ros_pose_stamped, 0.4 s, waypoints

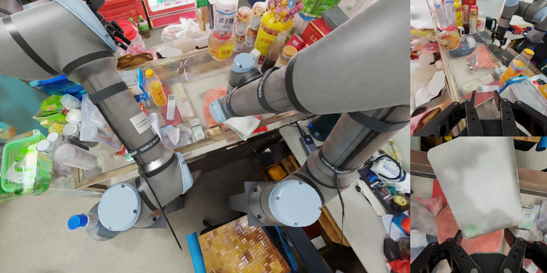R 447 -132 4, 0 0 -100, -47 88 0, 88. L 689 359 190, -20 -71 -67, -98 13 15, 42. Camera 8 11 737, 37 -1 -93, -2 -100 1
right_pose: {position: {x: 0.4474, y: -0.1321, z: 0.0036}, orientation: {x: 0.244, y: -0.970, z: -0.001, w: 0.000}}
right_gripper: {position: 0.0876}
left_pose: {position: {x: 0.6894, y: 0.3591, z: 0.1898}, orientation: {x: 0.623, y: -0.669, z: 0.210, w: 0.346}}
left_gripper: {position: 0.0421}

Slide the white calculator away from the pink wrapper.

right_pose: {position: {x: 0.4232, y: -0.1190, z: 0.0037}, orientation: {x: 0.315, y: -0.949, z: -0.001, w: 0.000}}
left_gripper: {position: 0.0416}
